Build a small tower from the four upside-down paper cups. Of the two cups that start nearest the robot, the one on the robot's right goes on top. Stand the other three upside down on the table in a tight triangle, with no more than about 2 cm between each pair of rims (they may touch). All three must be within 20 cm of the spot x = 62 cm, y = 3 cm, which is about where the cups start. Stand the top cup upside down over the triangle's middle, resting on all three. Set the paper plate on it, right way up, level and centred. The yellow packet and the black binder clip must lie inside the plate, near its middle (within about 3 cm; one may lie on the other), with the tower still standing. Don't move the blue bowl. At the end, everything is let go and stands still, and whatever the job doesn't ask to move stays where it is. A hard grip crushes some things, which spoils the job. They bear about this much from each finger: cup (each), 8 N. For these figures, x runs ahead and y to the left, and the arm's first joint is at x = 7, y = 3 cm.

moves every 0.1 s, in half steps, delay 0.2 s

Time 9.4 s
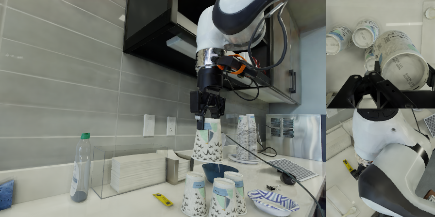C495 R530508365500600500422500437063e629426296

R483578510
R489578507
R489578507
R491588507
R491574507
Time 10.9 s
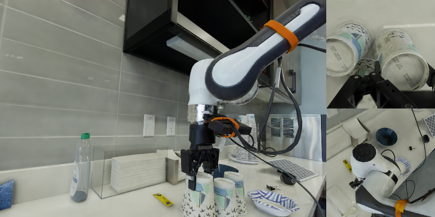C495 R529545364500600498422499438063e620429305

R489522509
R489522507
R489522507
R489520507
R489516509
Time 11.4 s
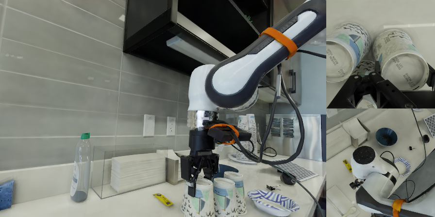C495 R529548364500600498422499438063e619429306

R489512509
R489508509
R491506509
R491504509
R491504509
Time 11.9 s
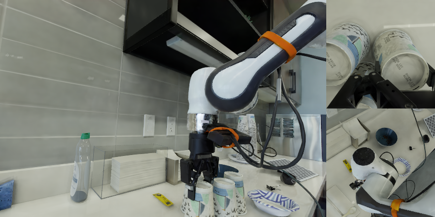C495 R529549364500600499422499438063e619429307

R491504507502502500511
R491504505502500500511
R492502503500500500509
R494498503
R494496503
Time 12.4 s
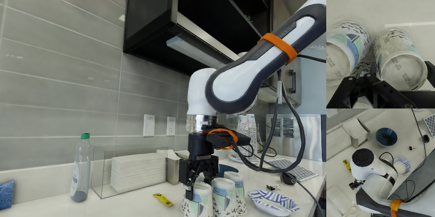C495 R528550365500600500421500438075e618430308

R496496502
hold
hold
hold
hold
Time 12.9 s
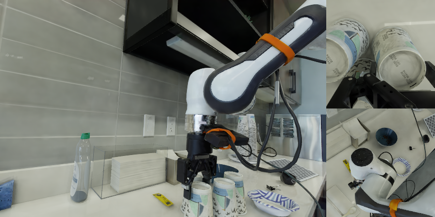C495 R527550366500600500421500438075e618430308

hold
hold
hold
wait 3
R504464502500498500500
R506428503500496500500
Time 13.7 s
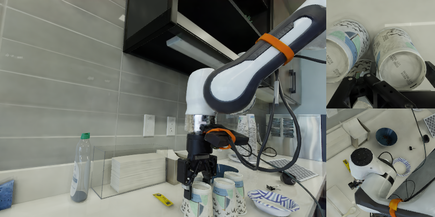C495 R528550365500600500421500438075e618430308

R536400516500488500500
R567384524500478502500
R592414531500476504500
R605448532500478504500
R608484527500478504500
